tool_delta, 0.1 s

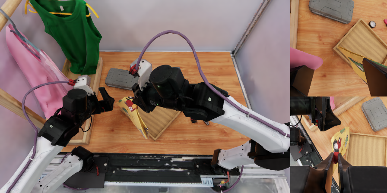R -42 496 282, -75 48 45, 55 9 83, 9. L -196 626 352, 19 48 86, 95 -31 -4, 88. Camera 846, -2 86 51, 100 2 0

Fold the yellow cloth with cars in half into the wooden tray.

R499499499501499500494 L500500500
